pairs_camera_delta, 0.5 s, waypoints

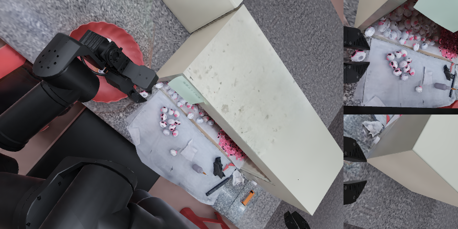R 491 413 873, -16 -63 76, 92 17 34, 35. L -89 -67 701, 27 26 93, -54 84 -8, 23. Camera 767, 38 9 -92

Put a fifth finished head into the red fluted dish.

R: position x=+0 y=+0 z=+0 rotation rx=+0.1 ry=+0.0 rz=+0.0 grip=-1 | L: position x=-29 y=-42 z=-72 rotation rx=+3.2 ry=+0.8 rz=+9.6 grip=-11
